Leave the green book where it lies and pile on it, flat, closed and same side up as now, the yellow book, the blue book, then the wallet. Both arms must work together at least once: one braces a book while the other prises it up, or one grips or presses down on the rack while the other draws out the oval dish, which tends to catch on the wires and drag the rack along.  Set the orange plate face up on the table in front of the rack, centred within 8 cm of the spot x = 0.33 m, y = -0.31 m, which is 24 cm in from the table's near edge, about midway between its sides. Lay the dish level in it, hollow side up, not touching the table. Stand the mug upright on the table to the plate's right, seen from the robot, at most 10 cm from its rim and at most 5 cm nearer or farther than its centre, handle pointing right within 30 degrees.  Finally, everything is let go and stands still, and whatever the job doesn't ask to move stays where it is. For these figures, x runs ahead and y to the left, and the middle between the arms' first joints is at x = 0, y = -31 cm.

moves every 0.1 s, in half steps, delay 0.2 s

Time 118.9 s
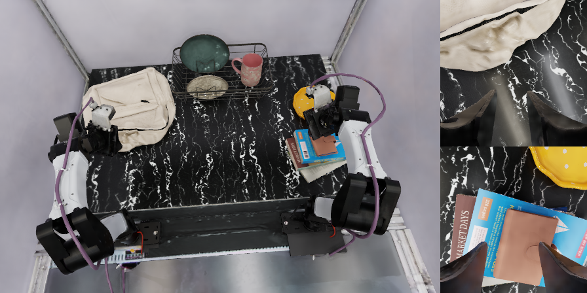C561 R577703380490582557591484539053 L405697365520570568596501471033

R473490686554512468488
R476512675556510475491
R478530665557510479500
R490526627552510486500
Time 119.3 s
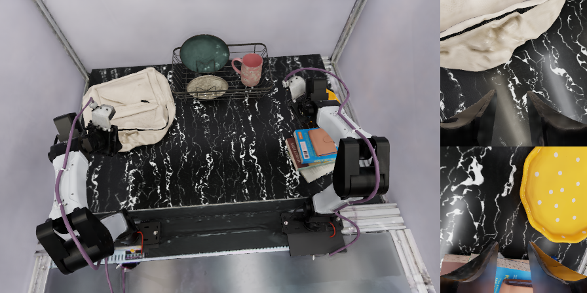C561 R570711401499577564585467541032 L405697365520570568596501471033

R498524585541512490500
R506494550532510494500
R506470540527510496500
R506462532521508496500
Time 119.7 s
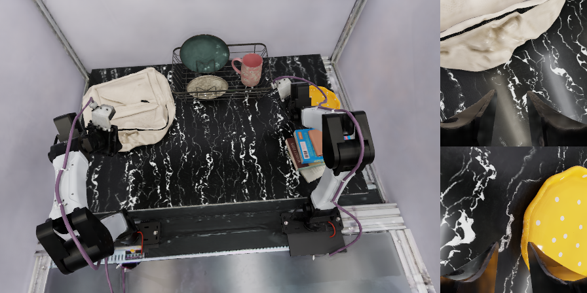C561 R567723416503566575583457535032 L405697365520570568596501471033

R505468524515508495500
R507476516511508494500
R505478513511508496500
R504482511509506496500
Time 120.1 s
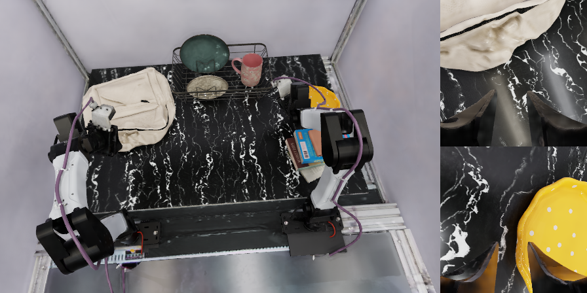C561 R567721418503562578584455532032 L405697365520570568596501471033

R502486509507504497500
R503490505
R502494502
R500496502
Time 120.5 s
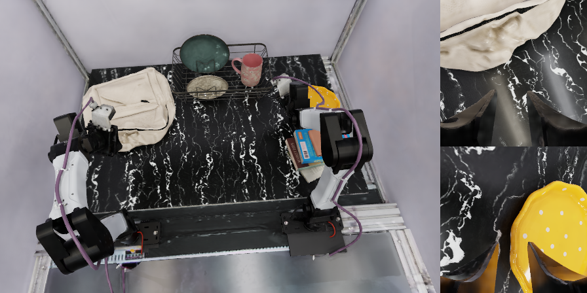C561 R567719420507559581583452528032 L405697365520570568596501471033

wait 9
R502508502
R505518503
R511530504500500502495
R516542503498500502495
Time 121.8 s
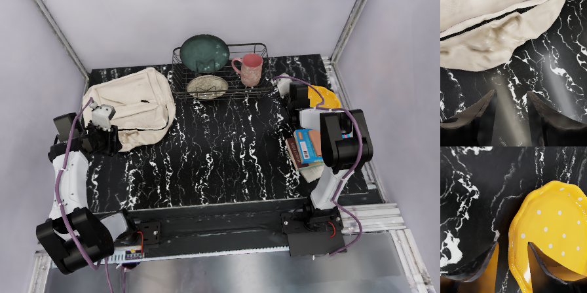C561 R568719420507558581583452527032 L405697365520570568596501471033

R522556501
R527562499
R531562498
R531564496
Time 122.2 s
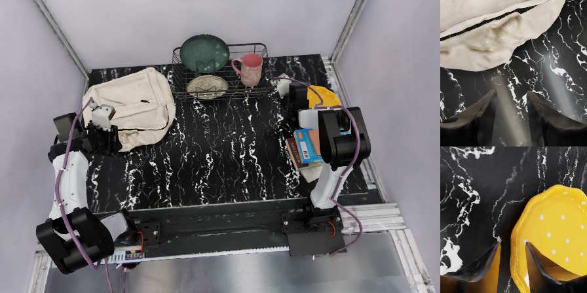C561 R568722422507558582584452527027 L405697365520570568596501471033

R524550493
R516536491
R512524490
R510522490
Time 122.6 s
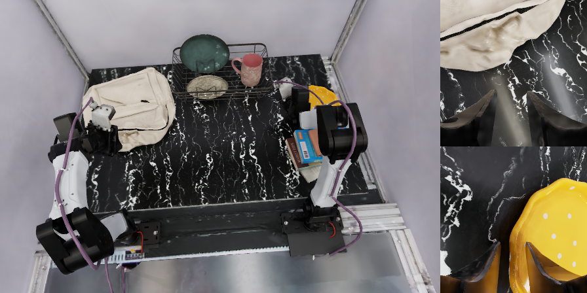C561 R571728423507558581584453527027 L405697365520570568596501471033

R511524488
R511526486
R511526486494500499473
R506520489496500499473
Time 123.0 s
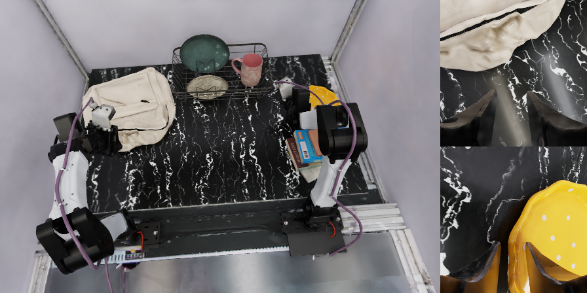C561 R571728423507557582584452527027 L405697365520570568596501471033

R503510495498500500484
R495524485491500502500
R495522485491500504500
R495522487491500504500
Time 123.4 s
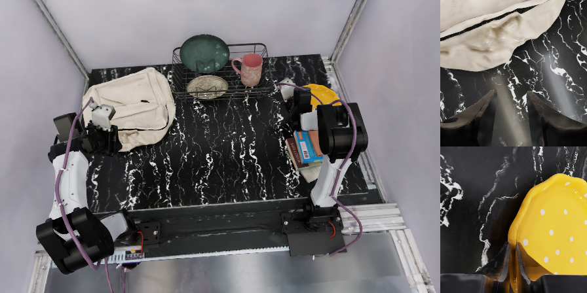C561 R573728423508555583582449526005 L405697365520570568596501471033

R495520487491500504496
R495520487491500504496
R495518487491500504496
R495514487491500504496
R495506487491500504496
R495500487491500504496
R495494487491500504496
R494486489493500505496
R496480489493500505496
R498472491495500503496
R499466494
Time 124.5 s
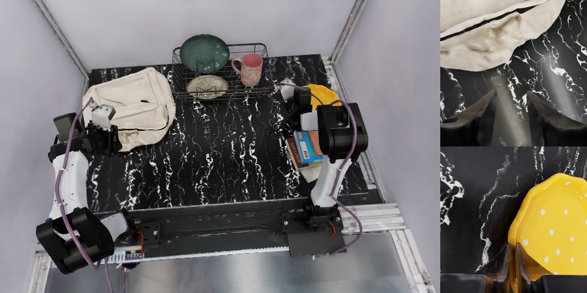C561 R573728423508556582582450526005 L405697365520570568596501471033

R500460498
R502456500
R505450505
R505436507
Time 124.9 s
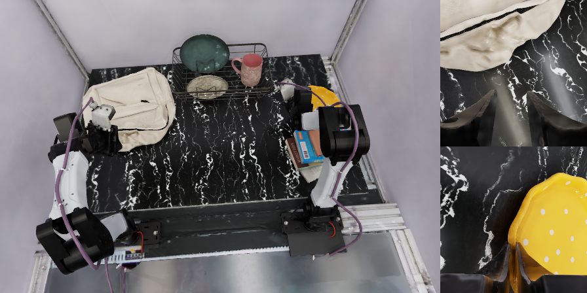C561 R572727421507559581582451529005 L405697365520570568596501471033

R506420509
R506424511506504501496
R507428516510504500496
R508434522513504499496
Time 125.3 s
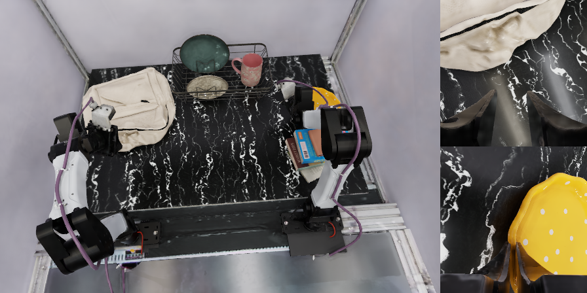C561 R572725419506563578583454531005 L405697365520570568596501471033

R509436524515504497496
R509436524517504497496
R509438524517504497496
R509440524517504497496
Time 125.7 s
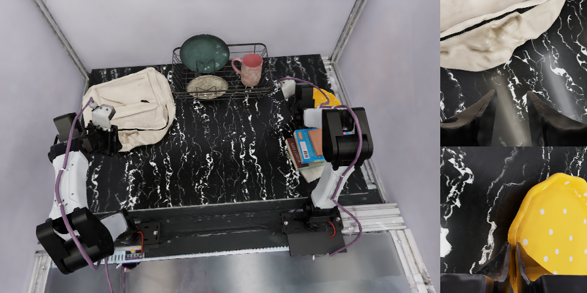C561 R572724419505564576583455532005 L405697365520570568596501471033

R509446526517504497497
R505456526515502497497
R504470521513500497498
R502474521513498497498
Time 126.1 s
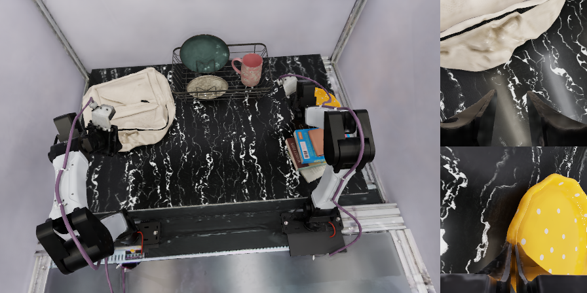C561 R573720419507563577584455530003 L405697365520570568596501471033

R500474520513498497498
R500476520511498498498
R500476520511498498498
R500476518511498498498
R501478516511498498498
R503480515509500496498
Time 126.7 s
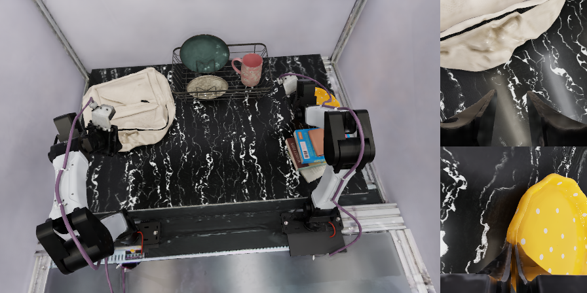C561 R572720420506563578584455530003 L405697365520570568596501471033

R505482513509500496498
R506486509507500495498
R505490505
R506494501
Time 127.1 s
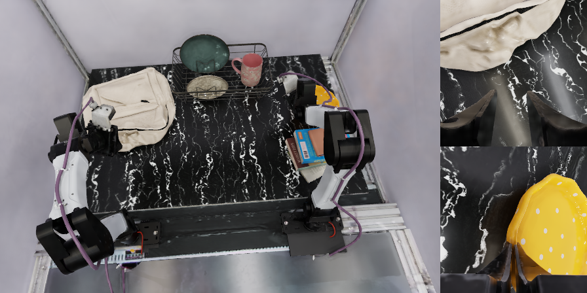C561 R572718421505560580584455529003 L405697365520570568596501471033

R506498499
R505500497
R505500497
R505500497
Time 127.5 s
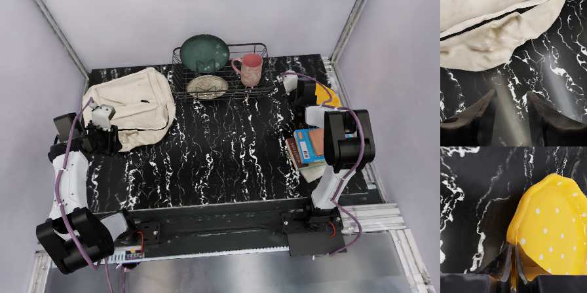C561 R572717422505559581584453529003 L405697365520570568596501471033

hold
hold
hold
hold
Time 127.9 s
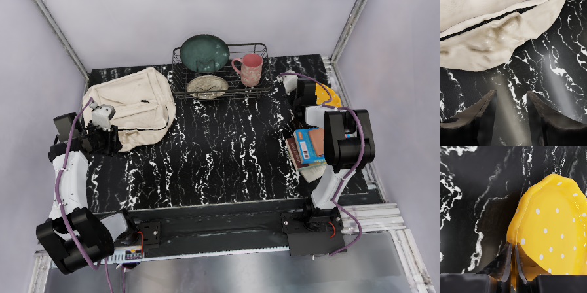C561 R573717422506559581583452528003 L405697365520570568596501471033

R487452483500496500498
R476404466500492498498
R450380436501486496498
R428380415501484494498
R394422394497480493498
R378476378487478493498
